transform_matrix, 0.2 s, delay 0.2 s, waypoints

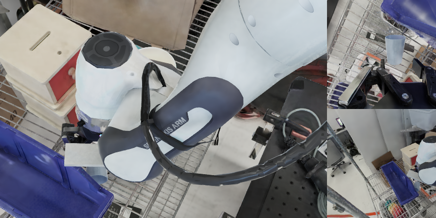R 651 150 77, 15 9 -98, 82 55 18, 59. Camera 356 389 864, 25 -43 -87, -87 -49 0
matrix: -0.555 0.817 0.155 0.651 0.831 0.549 0.088 0.150 -0.013 0.178 -0.984 0.077; gripper: 0.059

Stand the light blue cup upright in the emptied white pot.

matrix: -0.560 0.816 0.141 0.647 0.828 0.551 0.102 0.155 0.006 0.174 -0.985 0.079; gripper: 0.060
